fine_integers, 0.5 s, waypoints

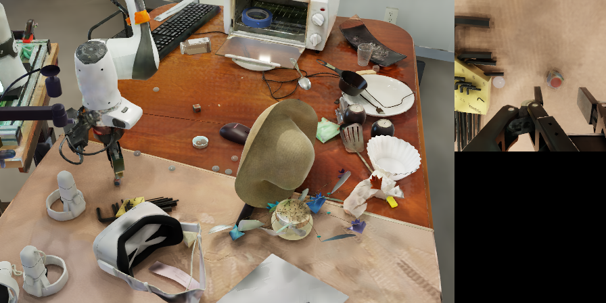R 344 -330 55, 3 -1 -100, -32 95 -1, 44. Camera 560 -1400 1009, 5 76 -65, 100 -6 0
34440,-33033,5508,-5064,30726,-153,4366

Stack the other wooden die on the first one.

34090,-33162,3439,959,31257,-130,4433
